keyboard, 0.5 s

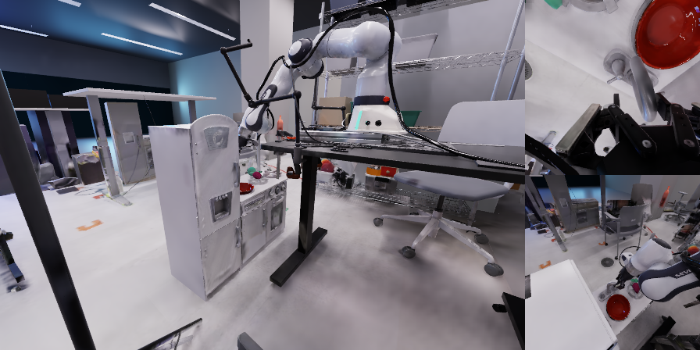R -177 287 1219, -38 92 -8, 5 -6 -100, 53. Camera 434, 0 29 96, 100 0 0

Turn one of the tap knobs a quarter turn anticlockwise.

-
